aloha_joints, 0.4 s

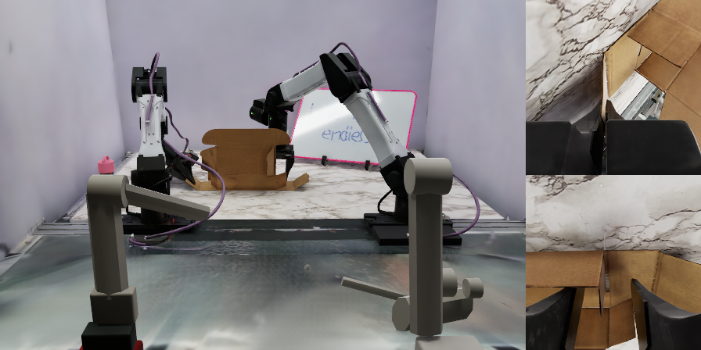R joints 42 130 104 -53 9 43, 339 -2 29, 23 1 -97, -4 -100 -2, 48. L joints 9 137 95 -77 45 28, 318 257 19, -24 -74 -63, 1 -65 76, 1. Camera -1078 50 461, 96 -1 -29, -1 -100 0
[0.161, 2.398, 1.658, -1.348, 0.778, 0.490, 0.01, 0.730, 2.274, 1.820, -0.933, 0.160, 0.753, 0.56]

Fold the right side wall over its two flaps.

[0.161, 2.398, 1.658, -1.346, 0.778, 0.492, 0.00, 0.762, 2.165, 1.670, -0.914, 0.158, 0.767, 0.57]
